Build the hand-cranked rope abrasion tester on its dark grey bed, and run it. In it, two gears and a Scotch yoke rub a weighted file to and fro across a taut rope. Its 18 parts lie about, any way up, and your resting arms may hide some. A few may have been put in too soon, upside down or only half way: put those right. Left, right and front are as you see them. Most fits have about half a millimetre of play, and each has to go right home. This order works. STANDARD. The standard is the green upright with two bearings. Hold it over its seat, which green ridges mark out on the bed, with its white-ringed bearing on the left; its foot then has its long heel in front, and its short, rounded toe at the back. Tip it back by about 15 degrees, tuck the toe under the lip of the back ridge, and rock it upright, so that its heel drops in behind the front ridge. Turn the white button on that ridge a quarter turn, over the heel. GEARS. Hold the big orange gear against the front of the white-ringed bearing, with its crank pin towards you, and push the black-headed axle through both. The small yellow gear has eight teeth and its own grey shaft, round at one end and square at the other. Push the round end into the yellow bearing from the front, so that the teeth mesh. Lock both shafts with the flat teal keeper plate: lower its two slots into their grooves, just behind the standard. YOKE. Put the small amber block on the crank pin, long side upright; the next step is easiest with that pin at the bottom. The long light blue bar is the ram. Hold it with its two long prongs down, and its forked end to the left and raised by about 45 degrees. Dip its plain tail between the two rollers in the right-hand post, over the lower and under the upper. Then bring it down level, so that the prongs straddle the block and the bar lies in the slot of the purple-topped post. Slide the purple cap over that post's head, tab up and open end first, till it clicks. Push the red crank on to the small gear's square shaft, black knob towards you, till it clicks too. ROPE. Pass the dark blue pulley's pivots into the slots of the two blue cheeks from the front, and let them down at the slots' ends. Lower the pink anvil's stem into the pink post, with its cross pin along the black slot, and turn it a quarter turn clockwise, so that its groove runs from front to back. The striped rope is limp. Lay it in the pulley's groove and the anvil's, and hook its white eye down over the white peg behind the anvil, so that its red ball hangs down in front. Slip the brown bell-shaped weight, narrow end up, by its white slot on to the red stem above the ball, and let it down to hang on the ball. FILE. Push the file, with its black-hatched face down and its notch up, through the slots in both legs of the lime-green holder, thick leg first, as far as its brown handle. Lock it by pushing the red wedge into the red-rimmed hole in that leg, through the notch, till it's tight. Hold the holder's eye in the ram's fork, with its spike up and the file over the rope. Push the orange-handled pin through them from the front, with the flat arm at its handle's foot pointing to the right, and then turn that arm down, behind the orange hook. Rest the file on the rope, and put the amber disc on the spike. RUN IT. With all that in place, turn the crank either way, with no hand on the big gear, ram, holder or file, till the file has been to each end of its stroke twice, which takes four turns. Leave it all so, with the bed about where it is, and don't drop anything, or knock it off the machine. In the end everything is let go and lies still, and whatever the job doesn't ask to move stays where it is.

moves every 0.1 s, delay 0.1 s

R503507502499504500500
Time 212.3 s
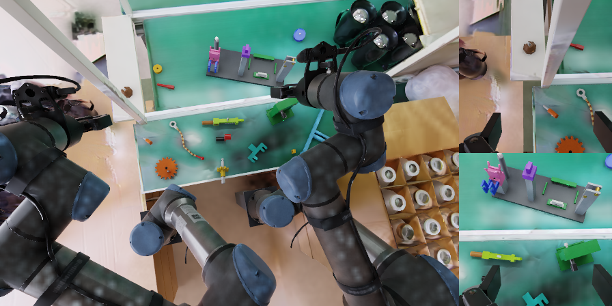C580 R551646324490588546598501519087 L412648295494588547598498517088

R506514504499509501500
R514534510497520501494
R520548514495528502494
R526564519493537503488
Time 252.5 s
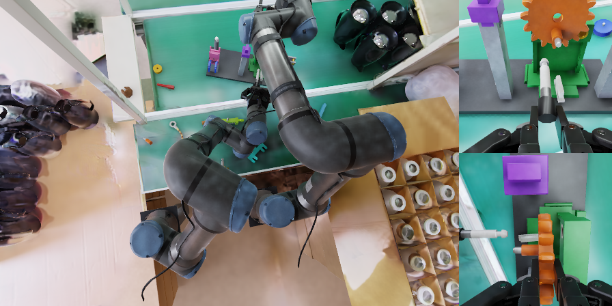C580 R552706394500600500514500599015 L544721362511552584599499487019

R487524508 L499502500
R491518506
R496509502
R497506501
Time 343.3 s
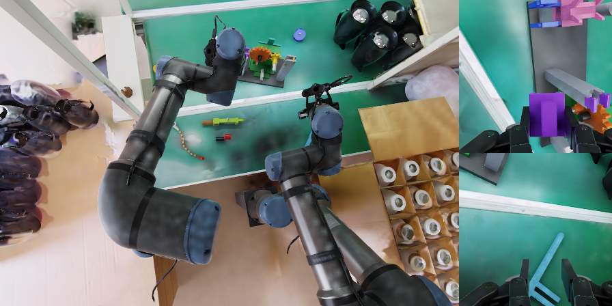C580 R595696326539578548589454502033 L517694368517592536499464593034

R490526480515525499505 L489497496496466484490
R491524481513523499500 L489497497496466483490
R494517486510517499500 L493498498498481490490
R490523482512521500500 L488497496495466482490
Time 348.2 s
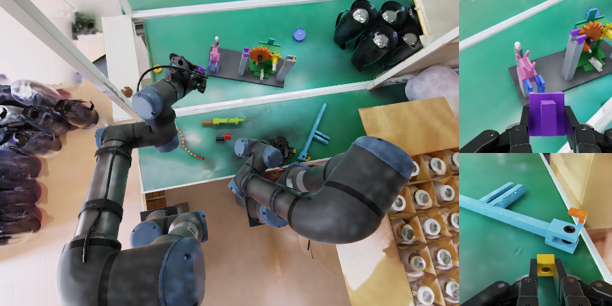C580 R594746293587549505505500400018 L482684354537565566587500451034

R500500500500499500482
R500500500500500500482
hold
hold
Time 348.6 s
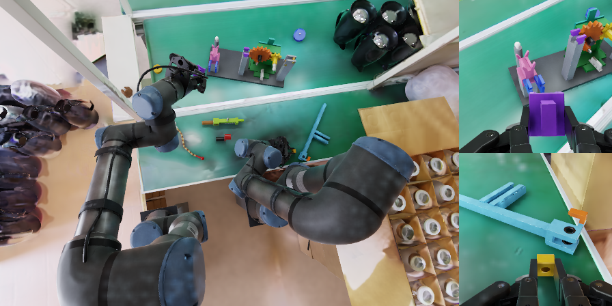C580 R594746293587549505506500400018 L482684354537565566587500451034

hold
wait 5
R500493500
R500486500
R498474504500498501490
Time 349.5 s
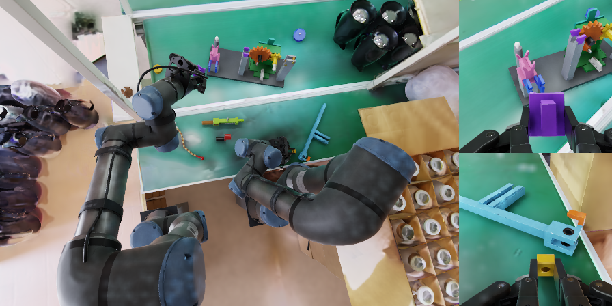C580 R594743292587549505506500400018 L482684354537565566587500451034

R496469507501497501490
R489473522501491501490
R483482533502487501490
R474490552502478502490
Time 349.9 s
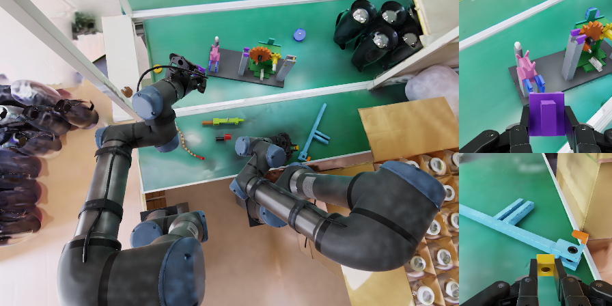C580 R591734298586550513515501401018 L482684354537565566587500451034

R468491563502474502490
R464492571502470502490
R464492571502470502490
R465493568502470503490
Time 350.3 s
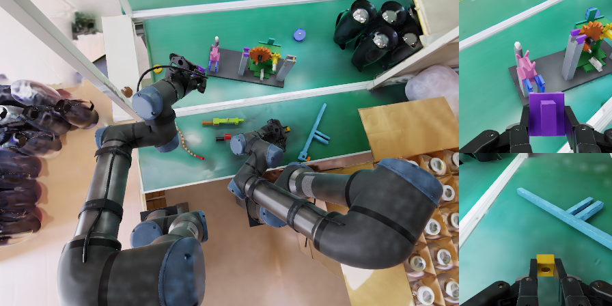C580 R579732322574552543548504412018 L482684354537565566587500451034

R478495544502481501490
R481496538501484501490
R486497528501488500490
R481496539501483501490
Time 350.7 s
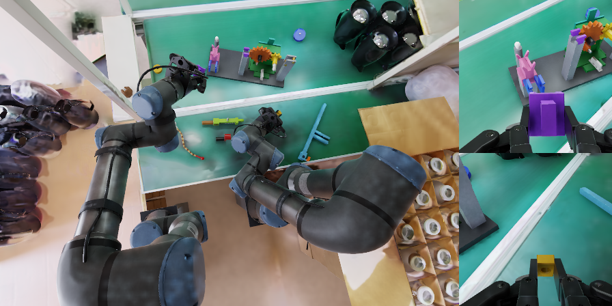C580 R570730338560552560567507426018 L482684354537565566587500451034

R485496531502487500490
R480495541501483501490
R484496532501486501490
R476495546501480501490
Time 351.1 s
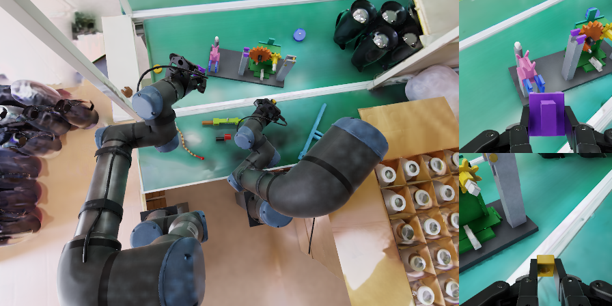C580 R563729351547552572580509441018 L482684354537565566587500451034

R471494555502476502490
R465493567503471502490
R467493563503472502490
R473494551502478501490
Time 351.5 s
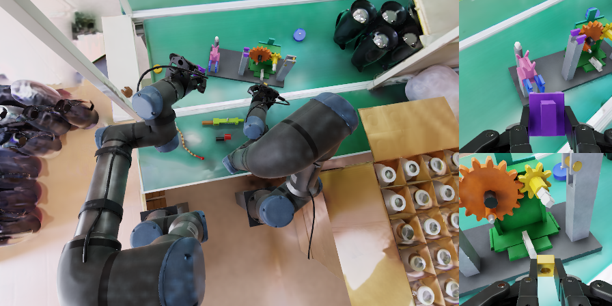C580 R553727369524551583593512465018 L482684354537565566587500451034

R478495543501482501490
R486497528501488501490
R490497520501492501490
R496498508501497500490
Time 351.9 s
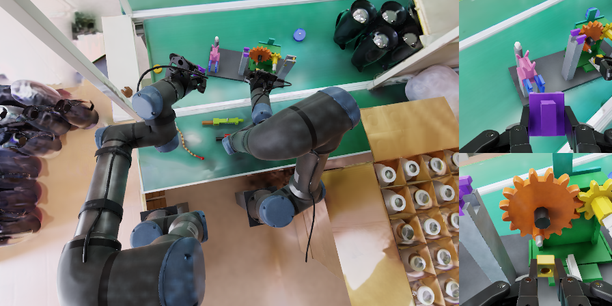C580 R545725384504550587598514487018 L482684354537565566587500451034

R499499504
hold
hold
hold
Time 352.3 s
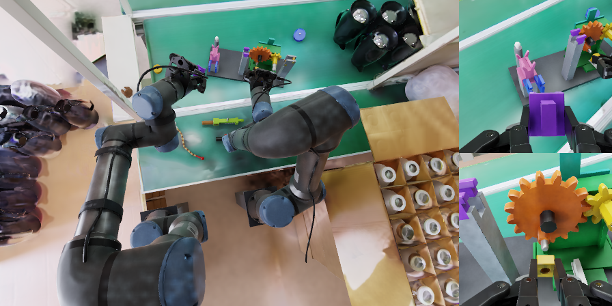C580 R545725385504549587598514488018 L482684354537565566587500451034

hold
R501499501
R501499502
R501499503
R500500503499499500490
R500500503
R500500503
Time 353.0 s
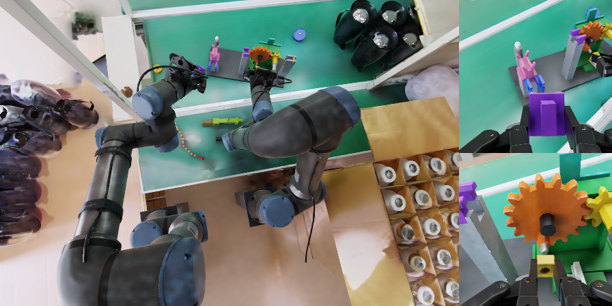C580 R545725386503550586598514488018 L482684354537565566587500451034

R500498503
R500499502
R500500502
R500500503
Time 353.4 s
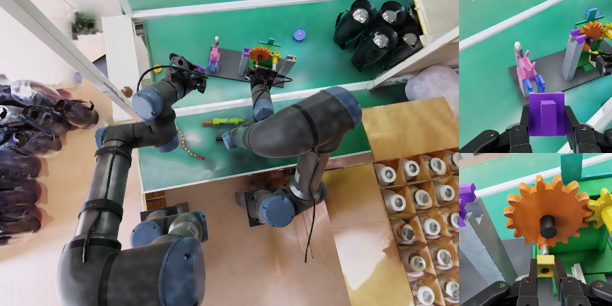C580 R545725387503550587598514488018 L482684354537565566587500451034

R500500503
R501500503
R501500502
R500500503500499500490
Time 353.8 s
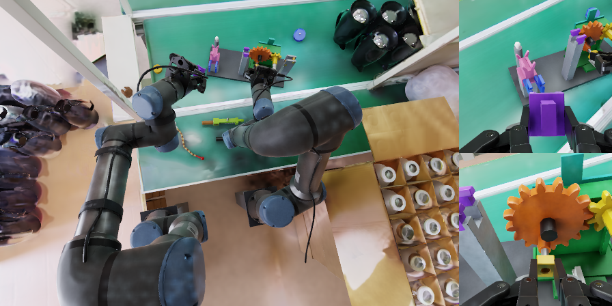C580 R545725388503550587598514488018 L482684354537565566587500451034

R500501502
R500501503
R500500502
R500500503
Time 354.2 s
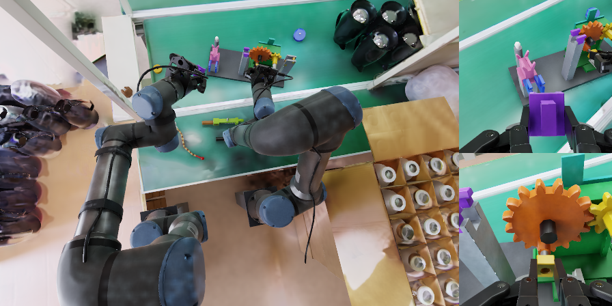C580 R545725389502550587598514489018 L482684354537565566587500451034

R500500502
R500500503
R500500502
R500500503
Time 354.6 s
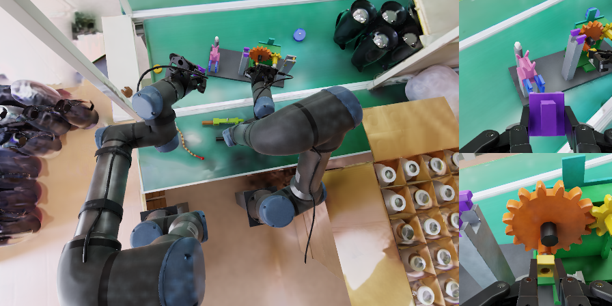C580 R545725390502550587598514489018 L482684354537565566587500451034

R500501503
R500501503
R501501502
R501500502
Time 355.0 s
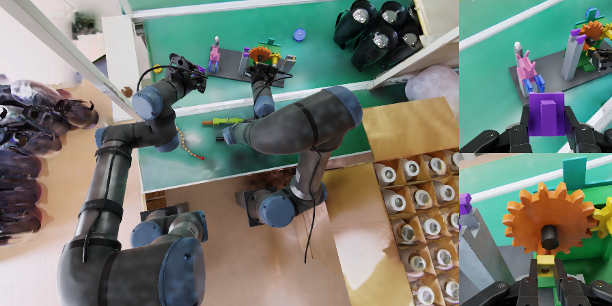C580 R546725391502550587598514489018 L482684354537565566587500451034

R500500503
R500501503
hold
R500501501
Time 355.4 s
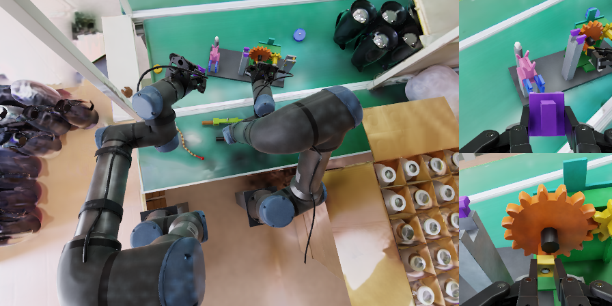C580 R546725391502550587598514489018 L482684354537565566587500451034

R500500502
hold
R500500500
R500500500
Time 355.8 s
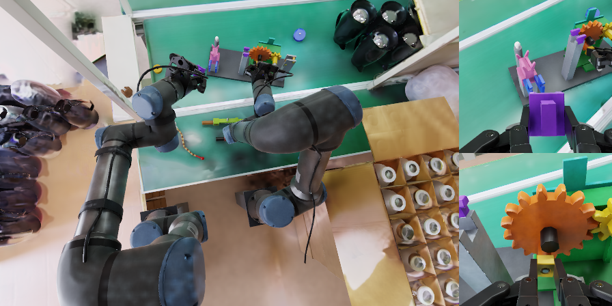C580 R546725392502550587598514489018 L482684354537565566587500451034

R500500499
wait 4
R500499500500500500518
R500499500500500500518
R500500500500500500518
R500500500500500500512
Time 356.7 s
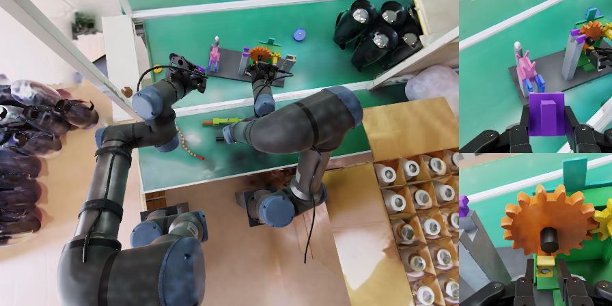C580 R546725392502550587598514489035 L482684354537565566587500451034

hold
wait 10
R500496493
R499492486
R502486471498499499500
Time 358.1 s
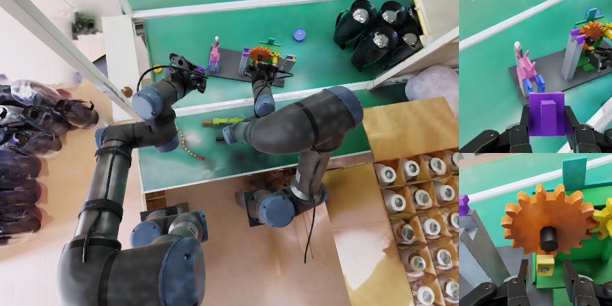C580 R546724389502550587598514489036 L482684354537565566587500451034

R506483463496497498500
R522490456488490493500
R533499457482484488500
R550507453473479483507
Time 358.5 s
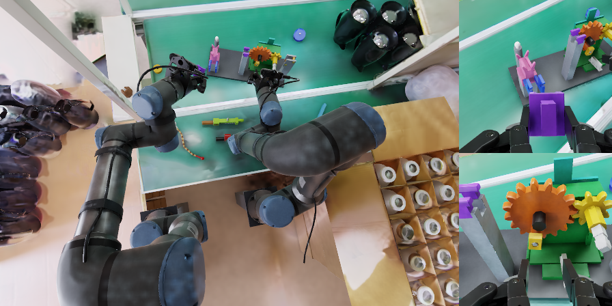C580 R550721377499558581600508496036 L482684354537565566587500451034

R555508450470476481507
R562508447467474480511
R561509447468474479500
R562509447468474479508
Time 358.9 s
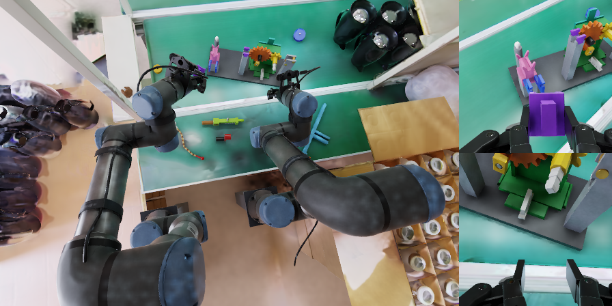C580 R574725356497588548594486531046 L482684354537565566587500451034

R561509446468474479500
R563508447467474480507
R562508446467474479500
R561507449468475480507
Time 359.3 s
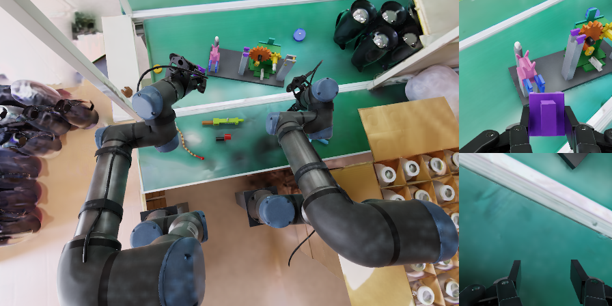C580 R596728337513599510573484566053 L482684354537565566587500451034

R559508450469476480500
R550506459474480484506
R541505466479483487500
R527503478486489492500
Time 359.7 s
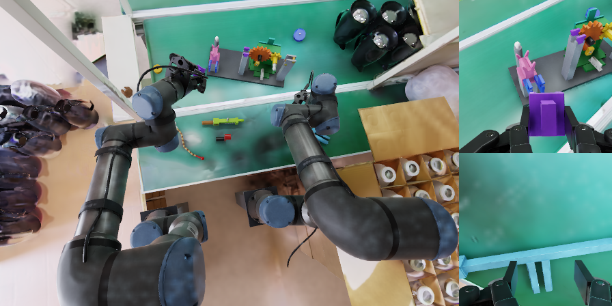C580 R615730321536592483550496587059 L482684354537565566587500451034

R519503485491492494500
R508502493496497497500
R503501497
hold
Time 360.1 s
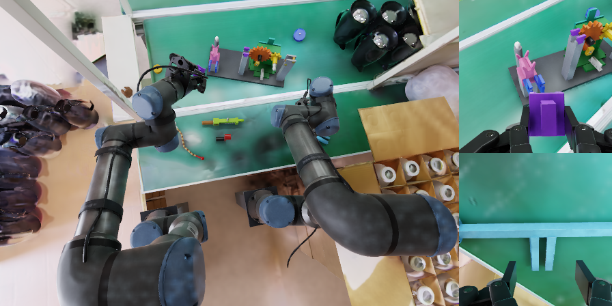C580 R620731317542588479544501590059 L482684354537565566587500451034

hold
hold
R503507499
R506513497
R512526493
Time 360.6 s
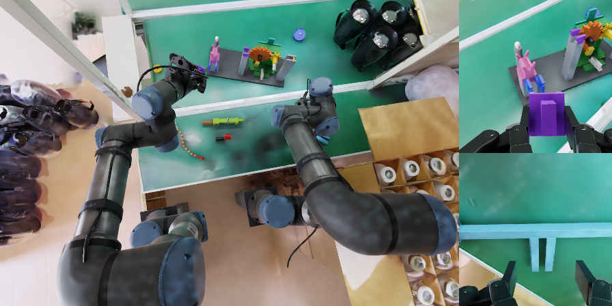C580 R620733317542588479544501590059 L482684354537565566587500451034

R516533491501499500500
R516533491
R512526493
R508516495
